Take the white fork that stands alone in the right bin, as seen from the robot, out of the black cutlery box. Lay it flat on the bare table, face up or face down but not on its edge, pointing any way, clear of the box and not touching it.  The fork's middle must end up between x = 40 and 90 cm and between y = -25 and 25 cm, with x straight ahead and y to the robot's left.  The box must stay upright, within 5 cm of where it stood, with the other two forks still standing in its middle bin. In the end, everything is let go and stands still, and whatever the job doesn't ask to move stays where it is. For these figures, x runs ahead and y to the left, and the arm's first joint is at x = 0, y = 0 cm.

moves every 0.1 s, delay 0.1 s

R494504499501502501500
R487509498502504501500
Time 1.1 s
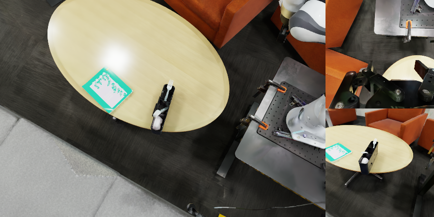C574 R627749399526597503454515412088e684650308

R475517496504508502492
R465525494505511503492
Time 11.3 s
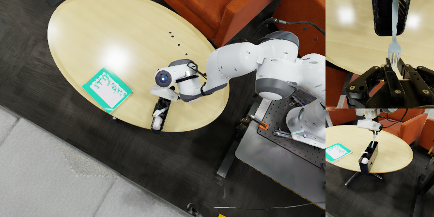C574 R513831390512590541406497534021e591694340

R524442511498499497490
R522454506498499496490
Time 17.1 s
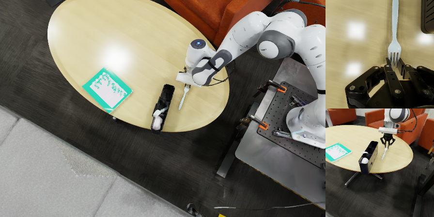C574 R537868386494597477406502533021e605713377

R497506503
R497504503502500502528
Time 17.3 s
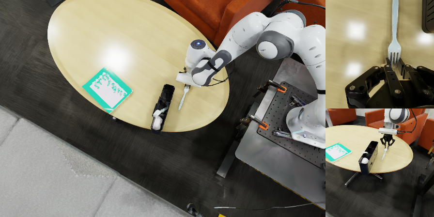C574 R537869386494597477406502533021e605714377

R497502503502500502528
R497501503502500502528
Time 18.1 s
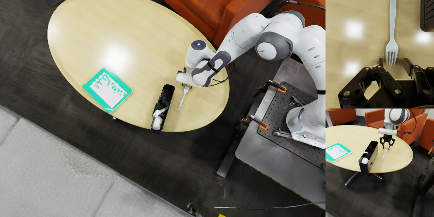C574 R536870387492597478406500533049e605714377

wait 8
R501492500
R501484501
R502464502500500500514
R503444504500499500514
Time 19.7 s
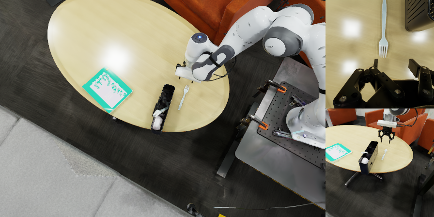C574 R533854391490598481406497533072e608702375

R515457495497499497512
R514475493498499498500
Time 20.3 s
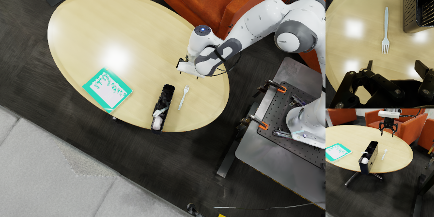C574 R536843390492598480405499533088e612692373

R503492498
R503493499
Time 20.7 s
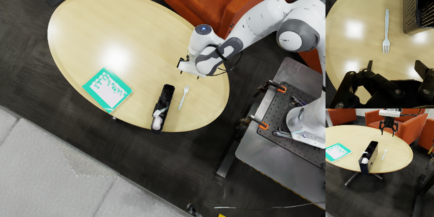C574 R537840390492597479405499533088e613690373

hold
hold
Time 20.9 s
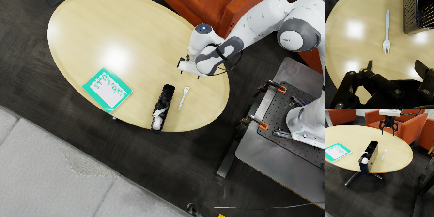C574 R537840390492597479405499532088e613690373

hold
R500502501
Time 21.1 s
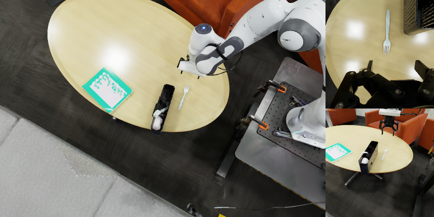C574 R537840390492597478405500532088e613690373

R499502501
R499502501
R499502501
R499502501
R499502501
R499502501
R499502501
R499502501
R499502501
R499502501
R499502501
R499502501
R499501501
R499501501
R499501502
R499500502
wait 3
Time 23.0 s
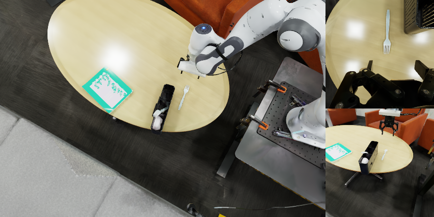C574 R537840390492597478405500532088e613690373

hold
hold
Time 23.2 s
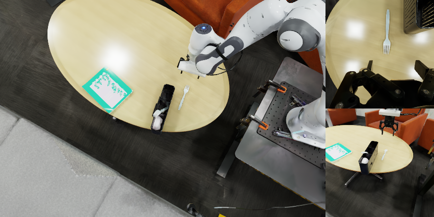C574 R537840390492597478405500532088e613690373

done
